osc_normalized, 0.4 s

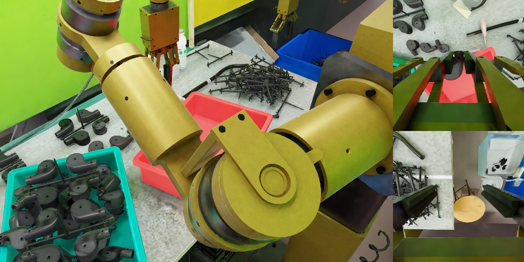R 424 -459 83, -2 1 -100, 2 -100 -1, 91. L 475 135 173, 10 -5 -99, -21 -98 3, 20. Camera -78 635 670, 48 -56 -67, -76 -65 1

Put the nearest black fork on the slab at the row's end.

[0.000, 0.000, 0.000, 0.000, 0.000, 0.000, -1.00, 0.100, -0.044, -0.214, -0.007, 0.033, 0.049, 1.00]
